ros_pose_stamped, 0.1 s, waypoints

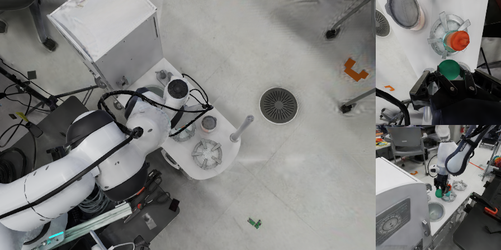R 596 74 80, -1 14 -99, -99 13 3, 57. Camera 391 -257 1376, 15 17 -97, 75 -66 0
pose: {position: {x: 0.5964, y: 0.0743, z: 0.0797}, orientation: {x: -0.655, y: 0.752, z: 0.058, w: 0.042}}
gripper: {position: 0.0567}

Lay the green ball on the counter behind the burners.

pose: {position: {x: 0.6259, y: 0.0671, z: 0.0658}, orientation: {x: -0.662, y: 0.745, z: 0.072, w: 0.041}}
gripper: {position: 0.0168}
